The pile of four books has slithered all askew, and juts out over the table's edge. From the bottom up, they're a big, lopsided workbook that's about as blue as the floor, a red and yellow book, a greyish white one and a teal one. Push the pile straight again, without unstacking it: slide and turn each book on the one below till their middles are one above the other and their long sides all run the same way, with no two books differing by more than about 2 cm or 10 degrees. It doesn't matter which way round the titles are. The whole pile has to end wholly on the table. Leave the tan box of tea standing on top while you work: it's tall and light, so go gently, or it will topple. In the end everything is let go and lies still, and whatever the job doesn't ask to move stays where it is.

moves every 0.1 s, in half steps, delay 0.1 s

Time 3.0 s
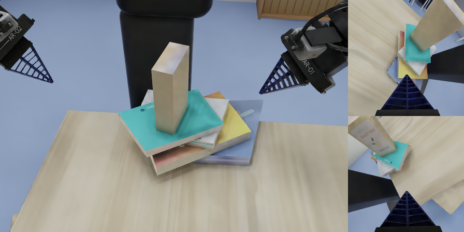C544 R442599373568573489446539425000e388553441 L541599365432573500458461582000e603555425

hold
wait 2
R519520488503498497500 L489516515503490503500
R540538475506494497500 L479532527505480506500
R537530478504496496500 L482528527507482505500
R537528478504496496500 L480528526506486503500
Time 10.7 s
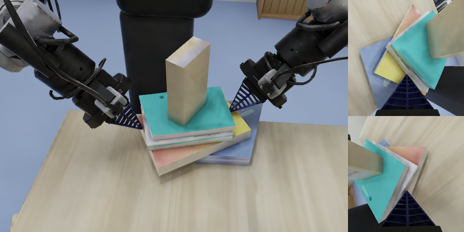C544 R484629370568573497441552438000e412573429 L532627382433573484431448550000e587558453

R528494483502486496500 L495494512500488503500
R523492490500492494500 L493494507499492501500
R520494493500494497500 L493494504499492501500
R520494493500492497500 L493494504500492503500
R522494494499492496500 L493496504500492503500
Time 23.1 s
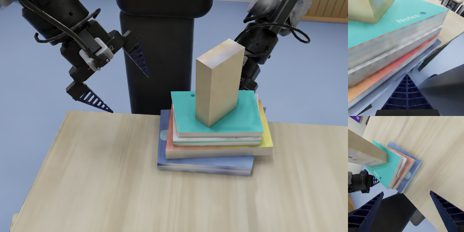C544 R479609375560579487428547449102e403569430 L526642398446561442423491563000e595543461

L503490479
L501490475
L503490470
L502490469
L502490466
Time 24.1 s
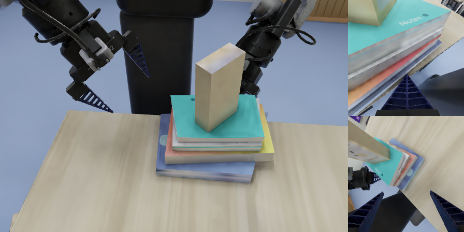C544 R479609375560579487428547449102e403569430 L527642393445562443423490563000e595544460

L500492473
L500492473
L501492472
L503492473
L503490473
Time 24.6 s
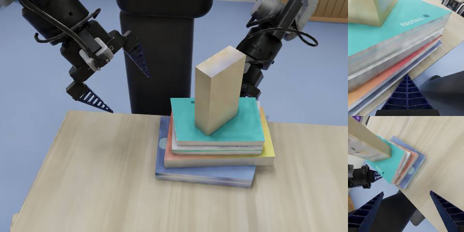C544 R479609375560579487428547449102e403569430 L527642390445562443423490563000e595545459

L501490475
L501492477
L500492479
L500492482
L501492483
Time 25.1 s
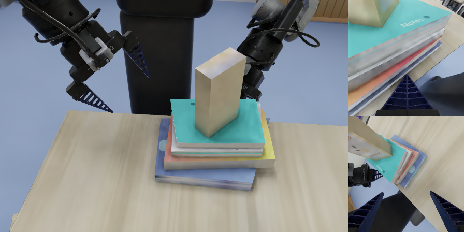C544 R480609375560579487428547449102e403569430 L527641389446562443423491563000e595545459

L501492483
L501492483
L501492483
L501492483
L503494497
L502494511
L514484525
L522478537
L536458540
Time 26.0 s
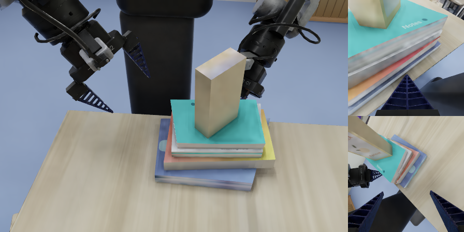C544 R480609375560579487428547449102e403569430 L529639391446560441422492563000e597541459

L546440539
L559432533501500499540
L565430527500500500540
L564432520500500500540
L561438517501500499540
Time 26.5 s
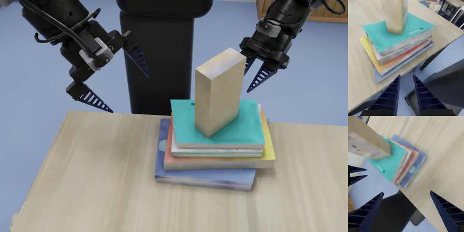C544 R480609375560579487428547449102e403569430 L543623399446560441423492563037e608521455

L550448511500500500540
L542460508501500501540
L527474506501500501529
L514484504500500500515
L507492502
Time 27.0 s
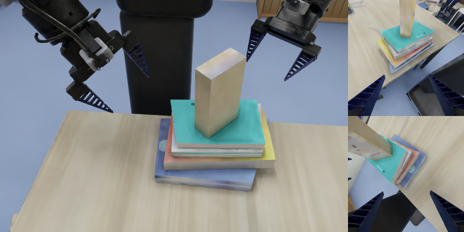C544 R480609375560579487428547449102e403569430 L554612401445560441423491563101e614505445

hold
hold
hold
hold
hold
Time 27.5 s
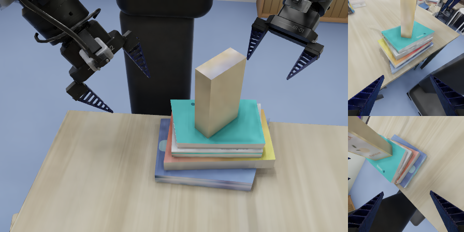C544 R480609375560579487428547449102e403569430 L555611401446560441423491563103e614504444

hold
hold
hold
hold
hold
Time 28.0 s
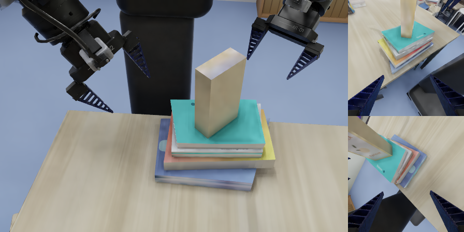C544 R480609375560579487428547449102e403569430 L555611401446560441423491563103e614504444

hold
hold
hold
hold
hold
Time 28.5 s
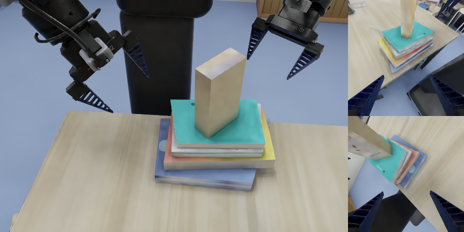C544 R480609375560579487428547449102e403569430 L555611401446560441423491563103e614504444

done
